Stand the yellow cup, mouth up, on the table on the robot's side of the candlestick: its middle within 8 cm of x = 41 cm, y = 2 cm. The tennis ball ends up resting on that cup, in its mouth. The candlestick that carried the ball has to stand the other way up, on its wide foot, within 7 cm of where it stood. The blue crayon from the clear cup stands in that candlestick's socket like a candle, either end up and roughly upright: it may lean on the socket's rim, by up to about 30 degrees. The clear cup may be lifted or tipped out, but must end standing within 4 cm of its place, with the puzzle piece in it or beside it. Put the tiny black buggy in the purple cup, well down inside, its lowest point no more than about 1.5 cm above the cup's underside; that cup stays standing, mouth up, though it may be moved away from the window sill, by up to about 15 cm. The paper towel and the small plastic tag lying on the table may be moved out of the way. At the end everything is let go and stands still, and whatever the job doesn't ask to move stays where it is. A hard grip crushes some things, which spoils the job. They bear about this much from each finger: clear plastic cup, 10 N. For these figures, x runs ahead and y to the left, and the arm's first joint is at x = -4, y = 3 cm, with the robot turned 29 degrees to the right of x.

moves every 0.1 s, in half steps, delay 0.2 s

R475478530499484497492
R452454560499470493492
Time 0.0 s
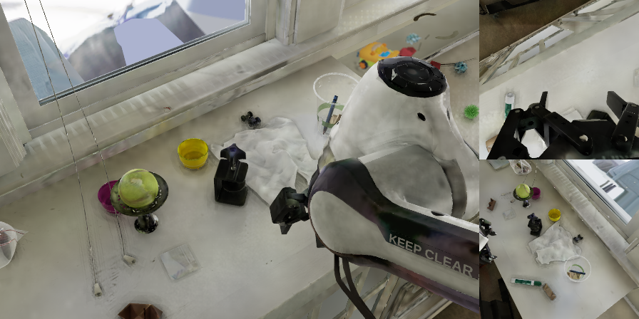C548 R530668363483598513402485485088e598575253

R429434589499456490494
R416426605496450486500
R420436602491450486500
R427446597491454486500
R436454588491458486500
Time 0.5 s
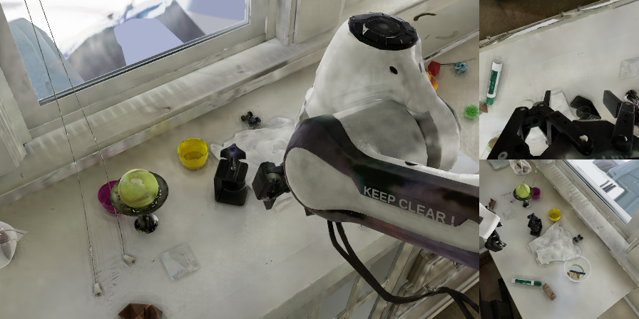C548 R521658373484598513407489466080e594571263

R439464583491460486500
R439468583494458486500
R446474575495462488500
R443486576495460488500
R441498580496458486500
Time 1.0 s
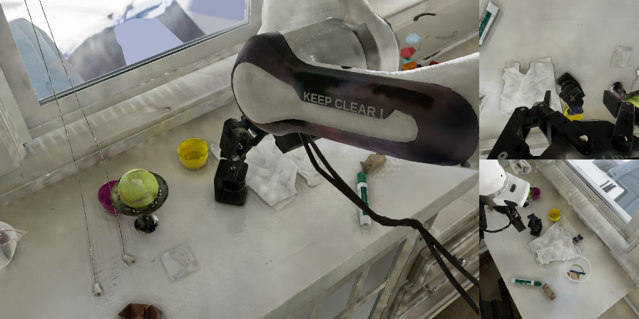C548 R509651387487599508417493444080e584566283

R448502572496462486500
R447516574496462486500
R445526573496462486500
R449528570495464488500
R447538569495464488500
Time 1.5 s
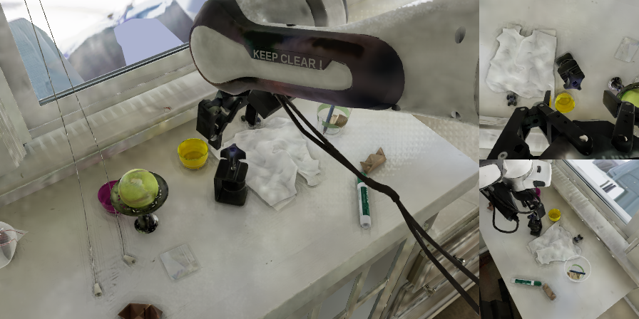C548 R499651399491599504432497427080e575568299

R446544571497462489500
R447546569498462487500
R447550565498464487500
R450548559497466489500
R456542551497470489500
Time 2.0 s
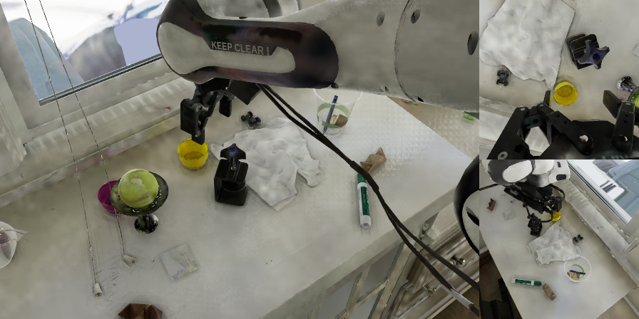C548 R490659410495600502448499414080e566573314

R465534545498476492500
R477530533499482493500
R485526524498488495500
R492522514498490495500
R494518511500492496500
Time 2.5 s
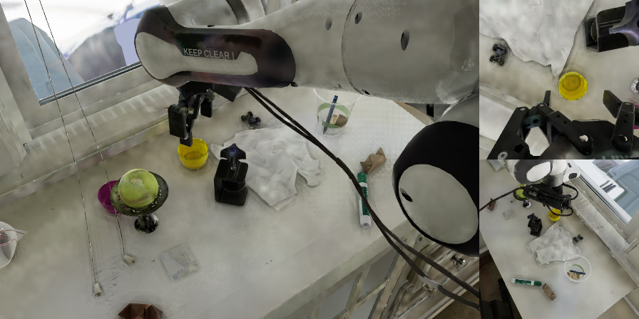C548 R483668418498600501461500408080e559580325

R495516509500494496500
R495514509499494497500
R494516511501494498500
R494516511501494498500
R494512511
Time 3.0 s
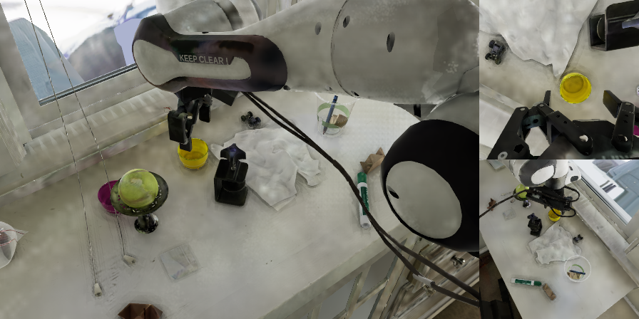C548 R483672418500600500463499407080e558581327

R493506512
R493502512
R493498512
R493498512
R494500511
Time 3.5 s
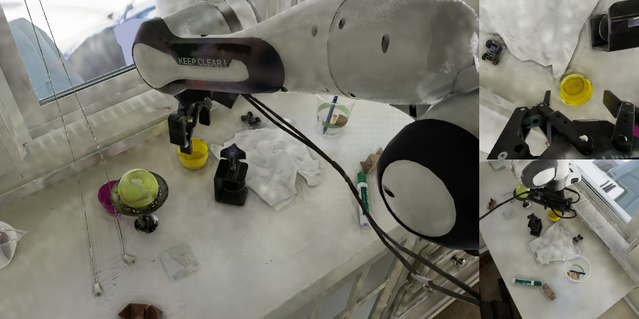C548 R483674418500600499464499407080e557582328

R495500509
R496502507
R497502505
hold
hold
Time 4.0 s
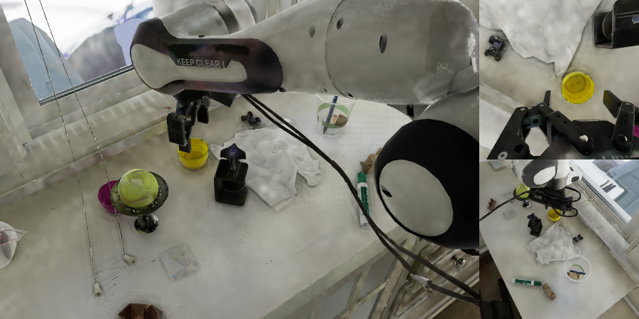C548 R482673419501600500465500406080e557583328

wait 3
R495508493
R490520485
R490534485
R493544487
R501546489
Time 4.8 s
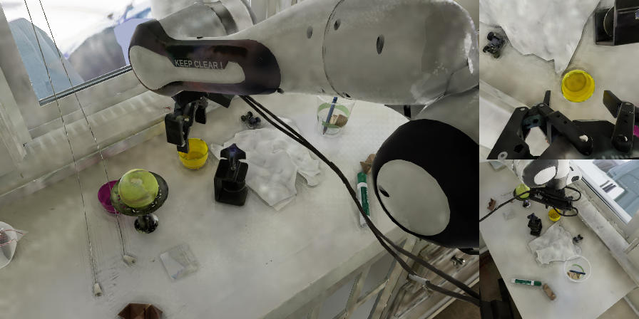C548 R481674419500600500466500406080e556583329

R503534490
R506528489
R506522489
R506522489
R506522489
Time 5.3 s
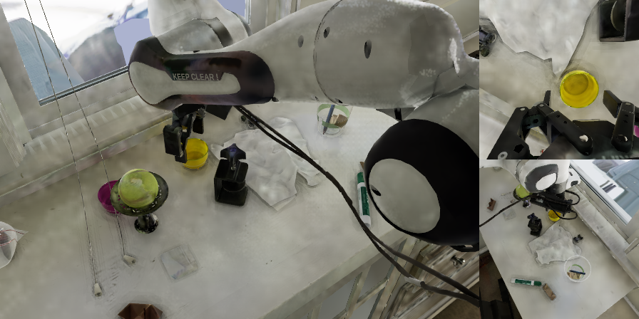C548 R480681419500600500467500406080e555585330

R507524490
R507526490
R507520490
R507514490
R507508490
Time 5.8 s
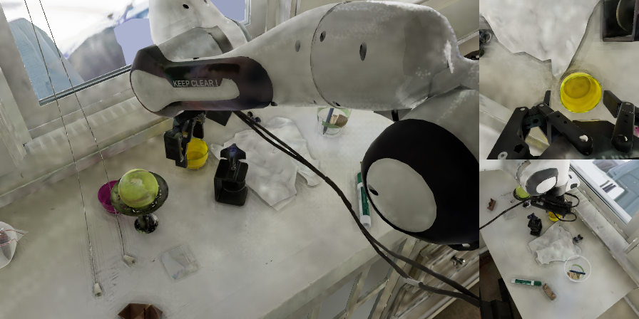C548 R479684419500600500467500406080e555585331

R507504490
R507502490
R507500492
R506496494
R506494494
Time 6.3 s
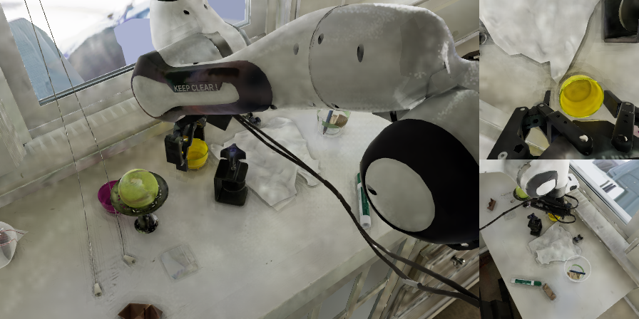C548 R480686419500600500466500406080e555585331

R503494495
R502494496
hold
hold
R501502503
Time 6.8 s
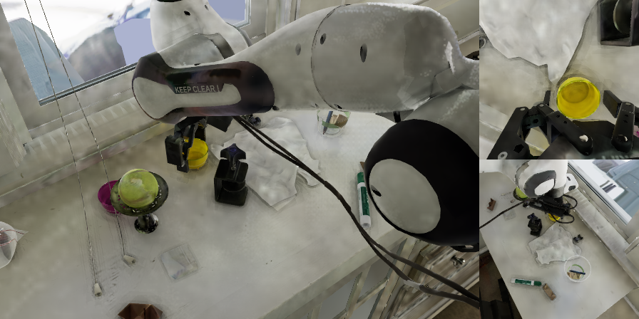C548 R480685418500600500465500406080e555585330

R501504503
R501502503
hold
hold
hold
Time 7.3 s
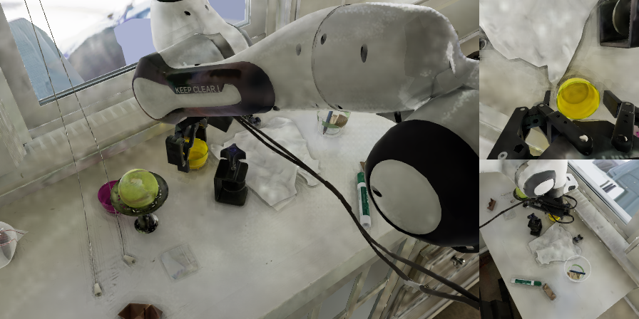C548 R481685418501600500465500406080e555584330

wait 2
R496502503500500500460
R497502501500500500460
R497502501500500500460
R499502502500500500460
R499502502500500500460
R499502502500500500460
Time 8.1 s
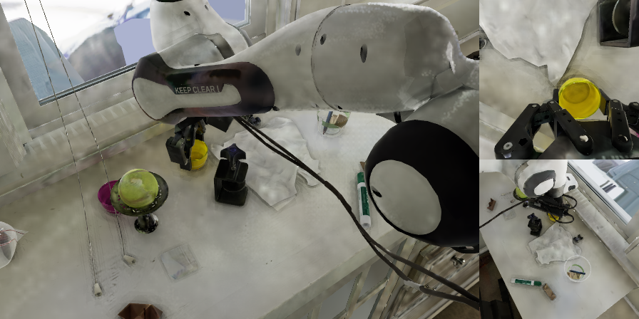C548 R480685418501600500465500406059e555584330

R499502502500500500460
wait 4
R499474502
R499444502
R500424484500496500490
R506410464498490499490
R510416431496484498490
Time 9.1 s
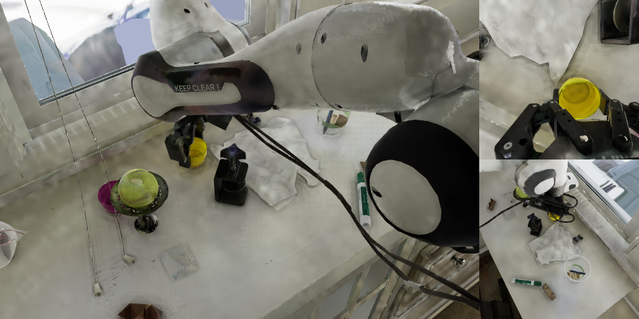C548 R480683419500600501465501406059e556584329

R515428406496476498490
R518446399495476497490
R525458386495474497490
R528464381495472497490
R531466380494472499490
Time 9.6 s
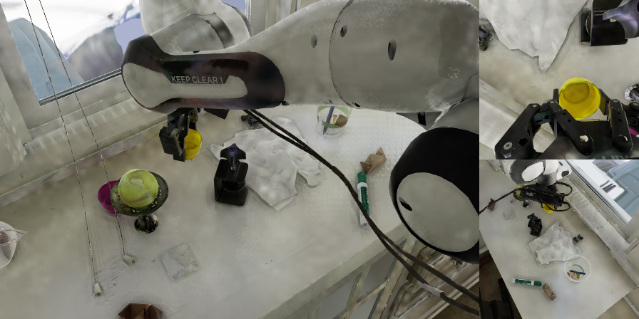C548 R478672411500600503474503404059e559579322

R526472405494432499490
R523480433494394499490
R523480428496402500490
R524480413495426502490
R525476402495452502490
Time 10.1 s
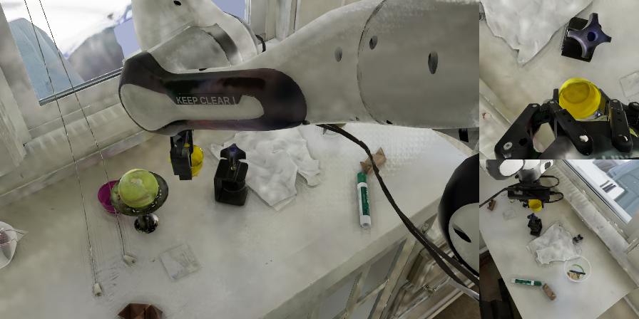C548 R480668397501600503509503400059e563573313

R540482397495458502490
R555492398496458503490
R551496418496468503490
R565512435497470505490
R571526448497468505490
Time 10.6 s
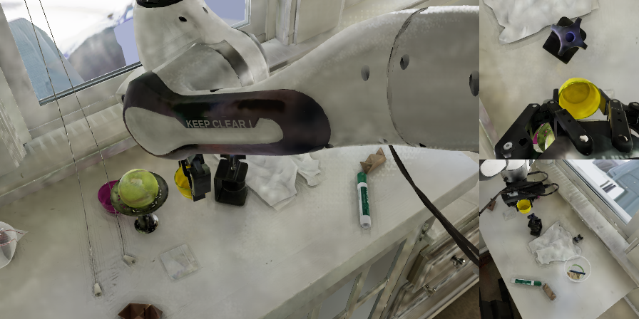C548 R484667384502600501540500409058e568570305

R576532457497468505490
R578540465499470506490
R570540472499474506490
R562536474499478506490
R545522476499484506490
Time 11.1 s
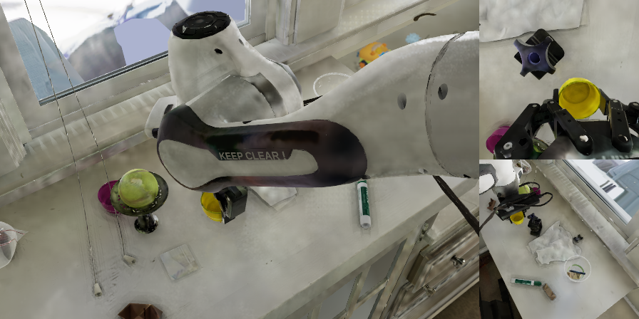C548 R495674378502600501556499417058e573567297

R528520481499490506490
R516518483499492506490
R509518487499494506490
R508516489499496506490
R506514489
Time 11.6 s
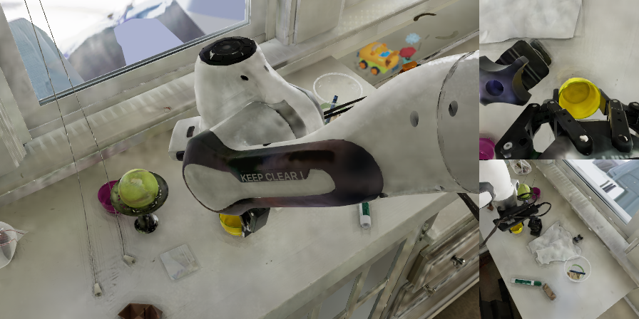C548 R502680376502600501563500422058e575567295

R505510491
R504510493
R501512494
R500514496
R500510496
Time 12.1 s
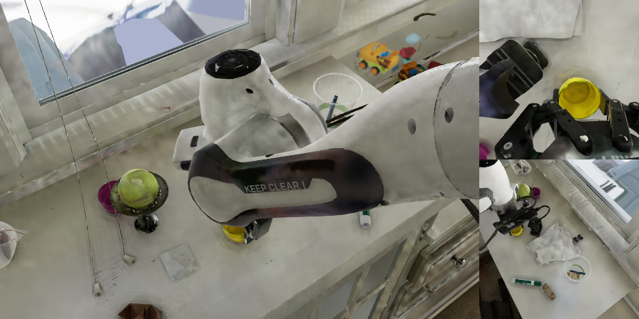C548 R502684375502600502563500423058e575567295

R500506496
R500502496
R500502496
R500502496
R500502496
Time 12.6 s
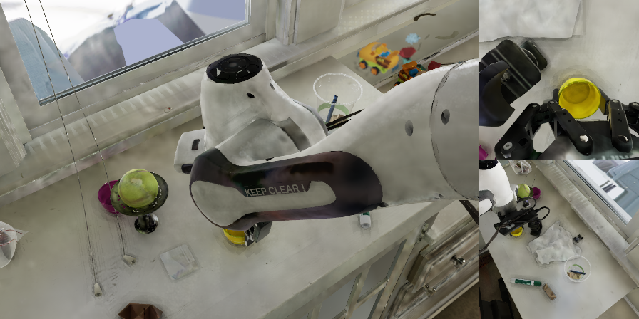C548 R502685375501600502563501423058e575567295

R500502496
R500500496
R500500496
R500500496
R500500496
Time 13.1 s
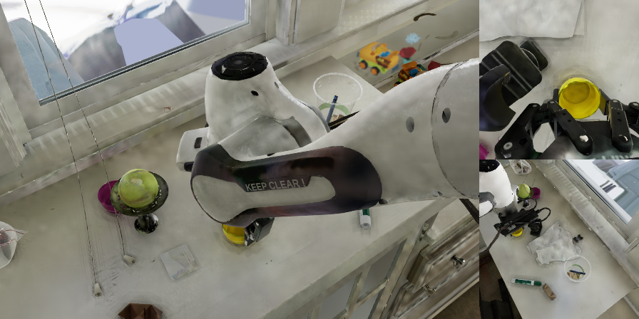C548 R502685375499600501564501423058e575567295

R500500496
R500500496
R500500496
R500500496498500499526
R502500496498500499526
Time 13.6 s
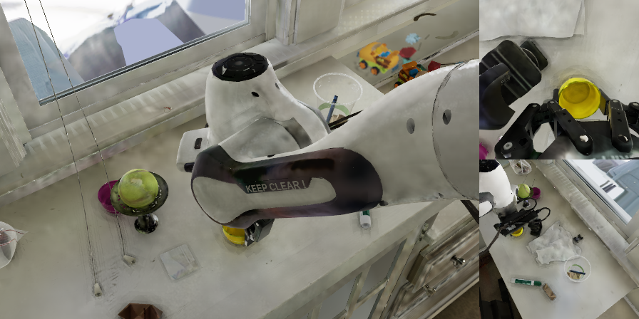C548 R502685375499600501564501423058e575567295

R502500496498500499526
R500496500501500498519
R489464499501500498510
R480438494
R463410501503498499500
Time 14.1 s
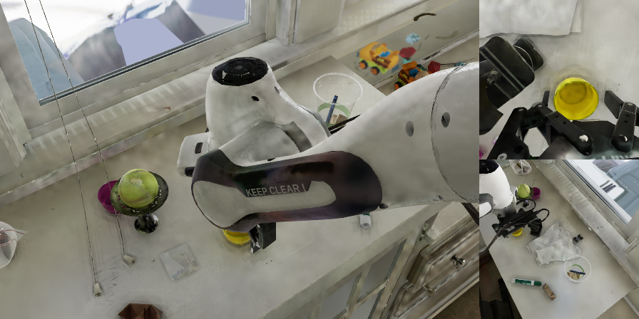C548 R503686373500600500564500423084e575567295

R451390507502498496500
R434380521503498495500
R422380535504498493500
R413386544506496489500
R406398552508494486500
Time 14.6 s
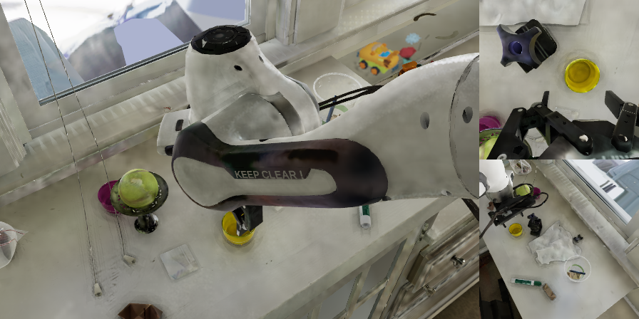C548 R495672374499600502567503426084e576567293

R402422547509492484500
R400440542509492482500
R409456535508492481500
R414470529509492482500
R422478526509492482500
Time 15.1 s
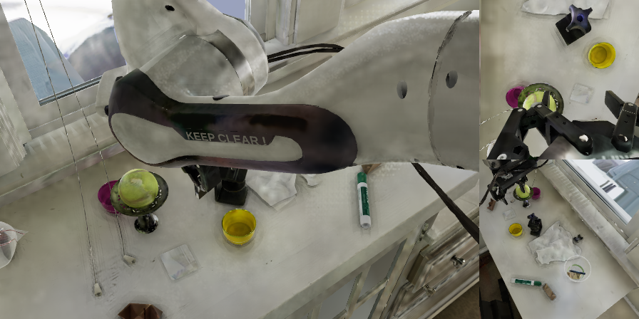C548 R479654378502600508573504431084e570568298

R432482525510494485500
R444486524510496485500
R457488525509500487500
R470498522507502488500
R479506523505504491500
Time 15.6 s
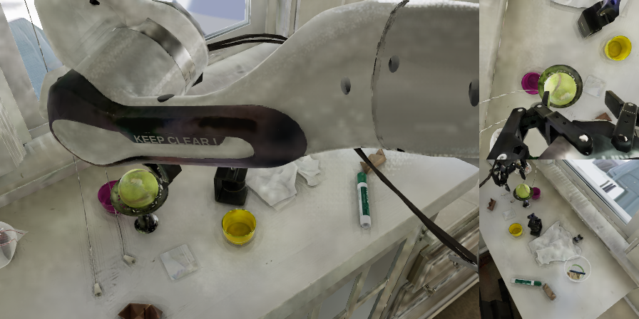C548 R467651379507599513579502438084e563571306

R484512521505504491500
R489514521505506491500
R488514518507506492500
R488514518507506492500
R488510518506506494500
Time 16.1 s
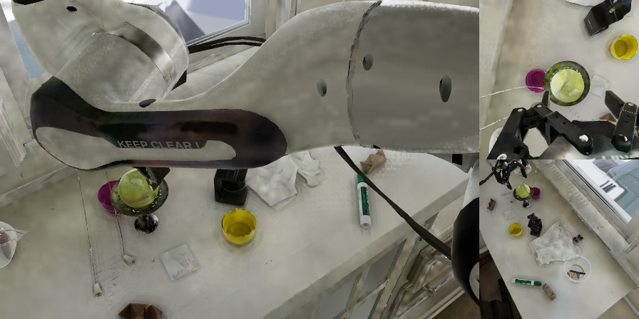C548 R463653379509599514580501440084e559573309

R491504520506506494500
R493500521507506495500
R496498520507506495500
R495498518506506497500
R495498518506506497500
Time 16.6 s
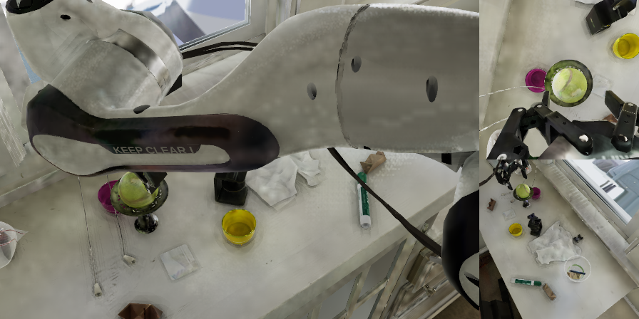C548 R462655379510598514580500440084e558574310

R496498516505504496500
R498500512
R501500507
hold
hold
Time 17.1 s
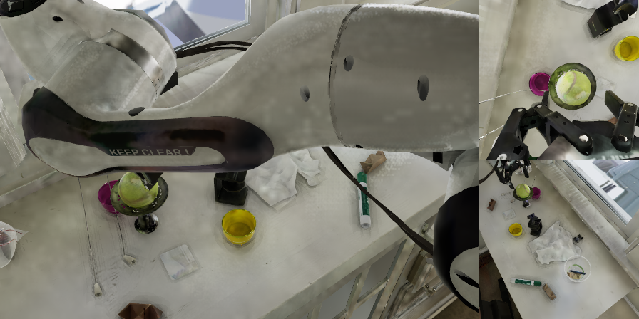C548 R461654381512598517579501439084e557575311

R503498499
R504498497
hold
hold
hold
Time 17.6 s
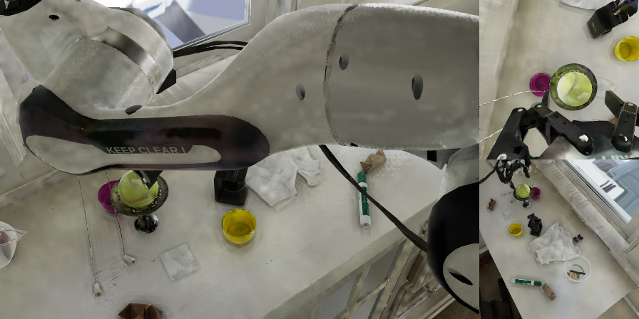C548 R461654382513598517579500438084e556575311

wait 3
R504514497
R506530497
R504530497
R503538499
R497538501
R494540503
R493534505
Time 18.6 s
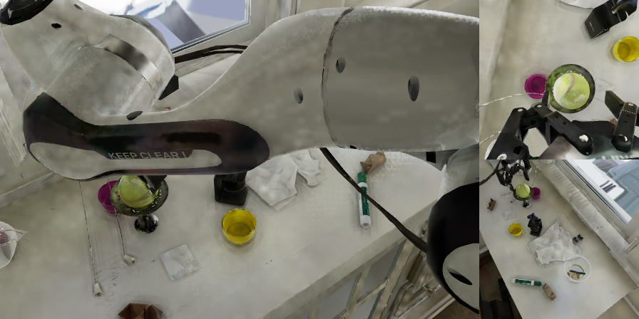C548 R463657381515598516579498438084e556575311

R491530504
R490528506503502506500
R490530506503502506500
R492532507
R493532505
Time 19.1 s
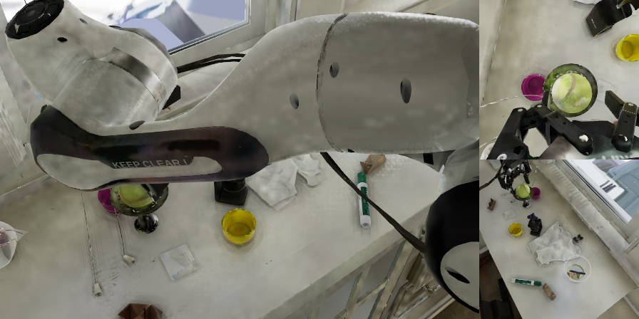C548 R463661380515598515579498438084e556575312

R493526505
R490520506
R490514506
R490512506
R490512506
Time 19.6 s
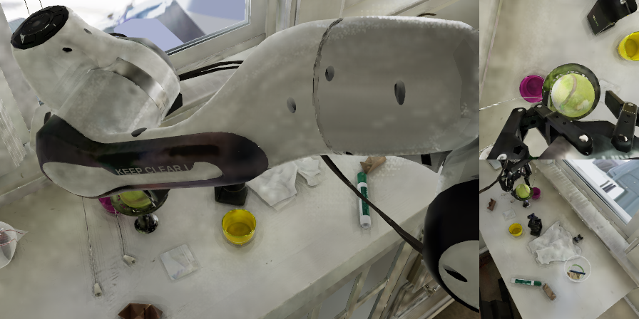C548 R463664380514598515578498438084e556575312

R490512506
R493510505
R496508503
R499504502
hold
